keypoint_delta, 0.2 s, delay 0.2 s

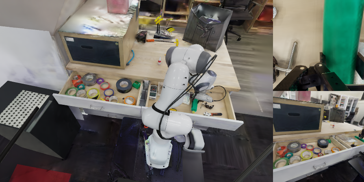R 506 1067 754, -4 100 0, -95 -4 31, 41. Camera 973, 0 77 63, 100 0 0

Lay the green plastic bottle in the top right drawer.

R521533511465498518540501494
